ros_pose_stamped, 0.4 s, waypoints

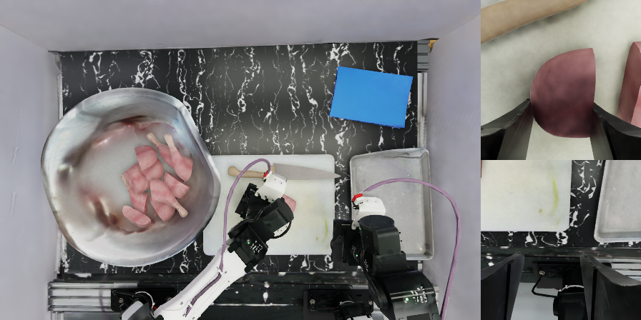R 235 -261 165, 15 0 -99, 1 -100 0, 60. L 307 -42 36, 36 -14 -92, -39 -92 -1, 53. Camera 455 0 852, -2 1 -100, 0 -100 -1
right_pose: {position: {x: 0.2353, y: -0.2613, z: 0.1654}, orientation: {x: -0.997, y: -0.004, z: -0.077, w: 0.000}}
right_gripper: {position: 0.0598}
left_pose: {position: {x: 0.3073, y: -0.0424, z: 0.0364}, orientation: {x: 0.960, y: -0.198, z: 0.194, w: 0.034}}
left_gripper: {position: 0.0531}

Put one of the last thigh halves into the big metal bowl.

right_pose: {position: {x: 0.2352, y: -0.2609, z: 0.1651}, orientation: {x: -0.997, y: -0.003, z: -0.078, w: -0.002}}
right_gripper: {position: 0.0603}
left_pose: {position: {x: 0.3321, y: 0.0129, z: 0.1341}, orientation: {x: 0.959, y: -0.192, z: 0.203, w: 0.039}}
left_gripper: {position: 0.0121}
